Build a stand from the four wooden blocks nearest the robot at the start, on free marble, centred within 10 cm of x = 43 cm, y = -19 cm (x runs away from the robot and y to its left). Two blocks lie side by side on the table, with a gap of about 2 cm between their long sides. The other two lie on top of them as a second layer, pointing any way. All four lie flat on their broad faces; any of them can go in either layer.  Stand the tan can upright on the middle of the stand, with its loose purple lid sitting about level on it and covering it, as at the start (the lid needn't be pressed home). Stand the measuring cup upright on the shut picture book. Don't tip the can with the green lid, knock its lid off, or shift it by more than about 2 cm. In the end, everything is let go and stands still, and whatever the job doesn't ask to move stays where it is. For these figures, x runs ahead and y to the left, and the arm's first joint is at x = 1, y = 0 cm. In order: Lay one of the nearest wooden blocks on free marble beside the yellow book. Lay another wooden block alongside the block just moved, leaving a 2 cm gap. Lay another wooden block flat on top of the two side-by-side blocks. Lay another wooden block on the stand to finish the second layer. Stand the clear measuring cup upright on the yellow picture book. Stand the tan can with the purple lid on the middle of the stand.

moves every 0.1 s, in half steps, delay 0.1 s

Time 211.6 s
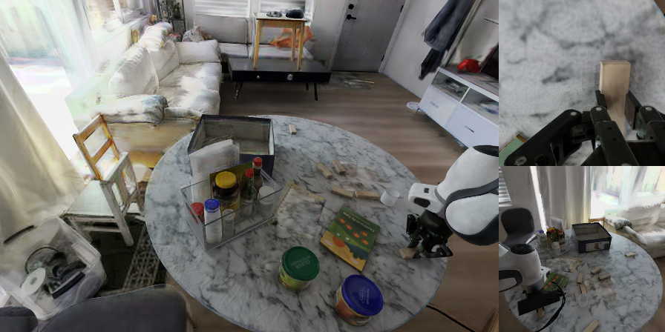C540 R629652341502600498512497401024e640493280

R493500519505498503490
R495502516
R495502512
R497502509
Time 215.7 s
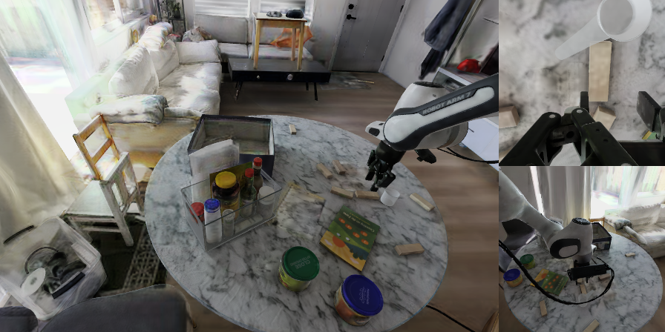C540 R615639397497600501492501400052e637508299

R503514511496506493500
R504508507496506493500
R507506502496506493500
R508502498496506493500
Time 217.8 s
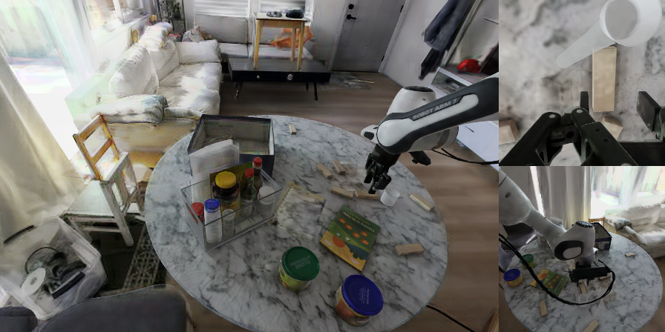C540 R616644398501600498489498401052e634512302

R500552513505496503500
R498536515505496503500
R498524513505496503500
R498512513505496503492
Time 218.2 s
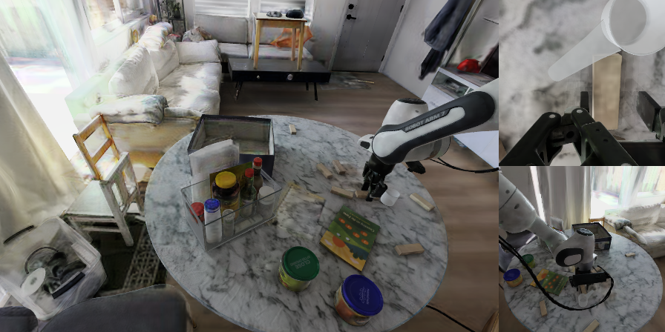C540 R616652397502600497489497401052e634516305

R498504513505496503492
R497502511505496503488
R497502511505496503494
R498504507505496503492
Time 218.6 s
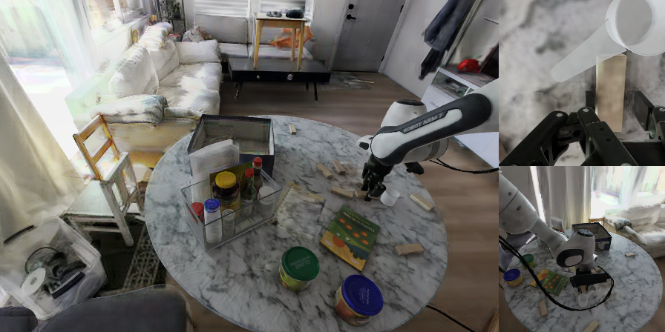C540 R616653398502600498490498401040e634517306

R499504504
R498504501501498502463
R497502497501500502465
R497500497501500502468
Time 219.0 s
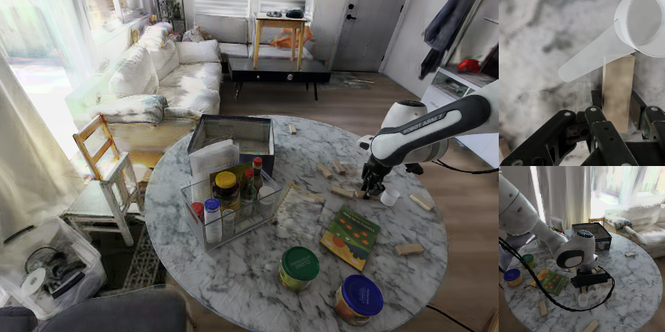C540 R616653399501600500491500400028e634517307

R497500497501500502476
R499500496500500500476
R500500494498500501476
R500500494
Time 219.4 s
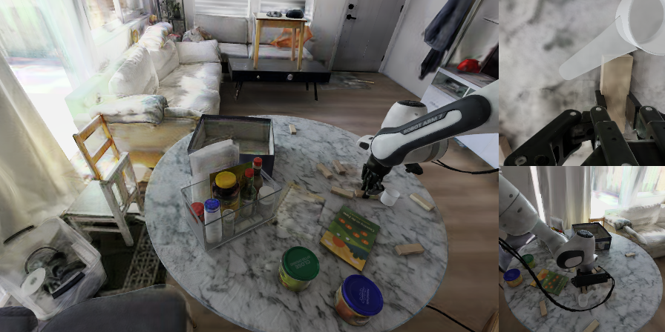C540 R616653400500600500491500400024e634517307

R500500494
R501500496
R501500496
R501458496
R501416496
R500416494
R501428491
R502454487
R502476485
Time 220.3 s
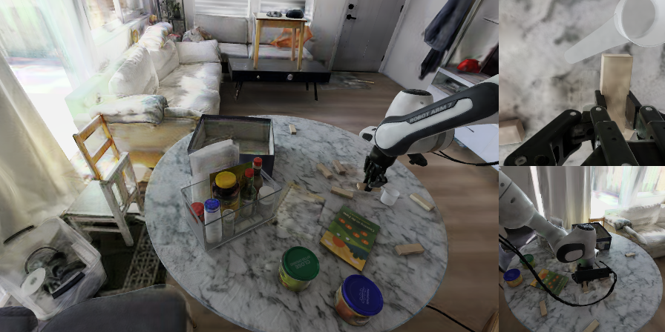C540 R616645401500600501491501400024e635513304

R502488485
R501488489
R500488494
R499490498
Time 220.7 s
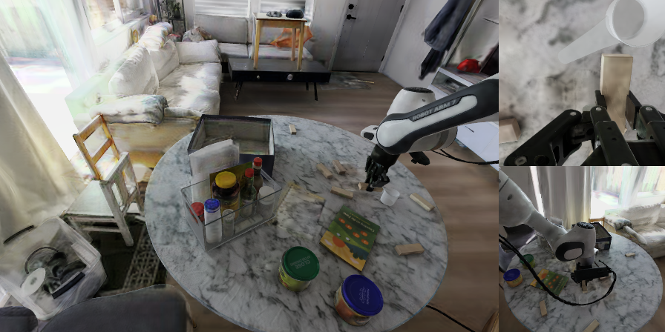C540 R616644399500600499491499400024e635512303

R500494500
hold
hold
hold
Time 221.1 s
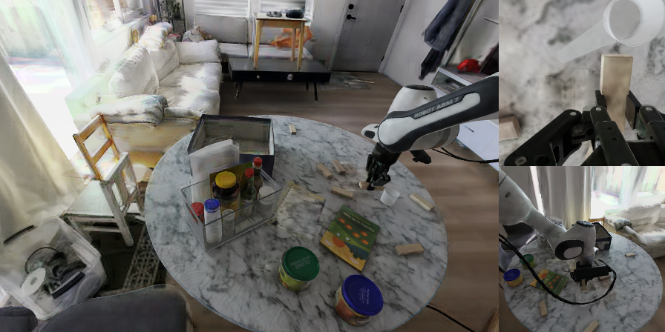C540 R616642399500600499491499400024e635511302

hold
R503478489502498499490
R505456475502494499490
R510448449502492499490
R514446429500490500490
R519460411500488500490
R522470401500488500490
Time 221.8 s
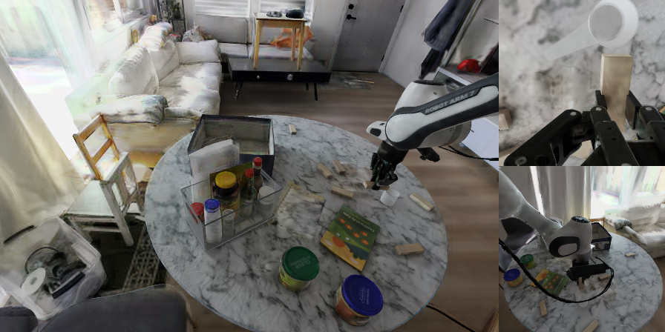C540 R617637393500600499495499400024e637505297

R522482401502488499490
R521488406506488500490
R520494408506488500490
R521498410508490500490
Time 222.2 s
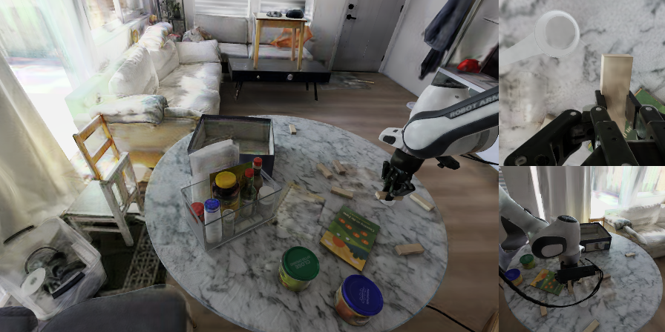C540 R620635378500600496501496400024e639498288

R520504414508490500490
R519510417508488500490
R519522425508488500490
R516532435509488501490
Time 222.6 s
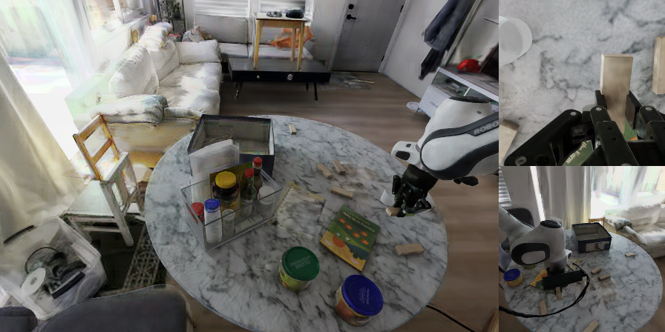C540 R622637363501600496506496400024e640493281

R511526461509492501490
R509532481509492501490
R503532497507494502490
R502534506506494500490
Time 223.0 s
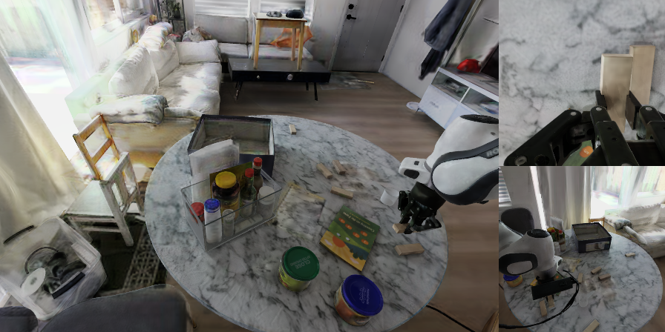C540 R625642354501600497511497401024e640492279

R499536511506494500490
R497538518506496500490
R496536522506498500490
R495534525506498500490
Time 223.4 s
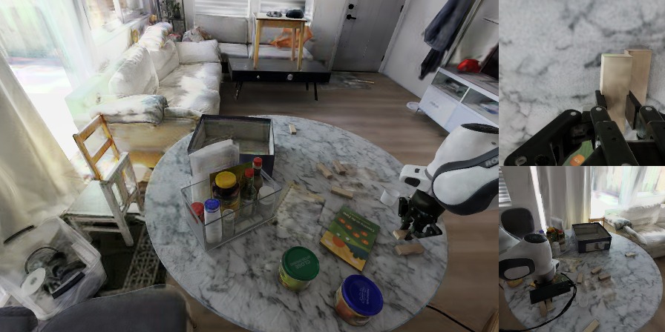C540 R625646352501600497512497401024e640493280

R496532526506498500490
R496530526506498500490
R496530528506498500490
R496524528506498500490
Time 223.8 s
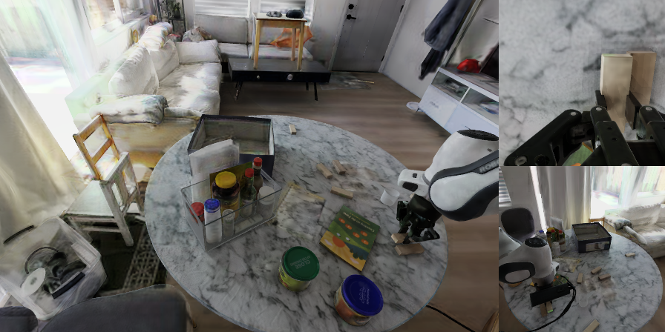C540 R625649351500600497513497401024e640494282

R497520530506498500490
R496518528506498500490
R496518528506498500490
R496518528506498500490
